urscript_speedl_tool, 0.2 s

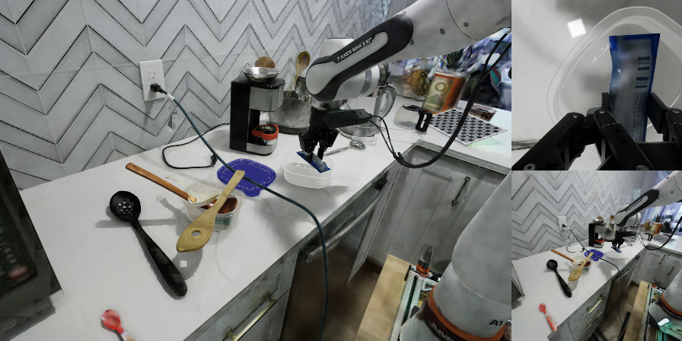R 216 420 780, 1 100 -1, -89 1 -46, 40. Camera 496, 4 52 85, 100 -7 0

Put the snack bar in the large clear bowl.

speedl(in_tool([-0.001, 0.000, 0.057, 0.00, 0.00, 0.00]), a=5)
rq_move(254)
